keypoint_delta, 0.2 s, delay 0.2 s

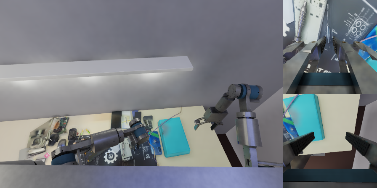R 389 766 356, 1 100 -1, 100 -1 0, 92. L -22 943 299, 0 100 -1, 83 1 56, 22. Base. Camera 958, 1 77 64, 100 -2 0

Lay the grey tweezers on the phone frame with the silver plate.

R500500500500500500500500500 L500500500492499494509500506 B500500500
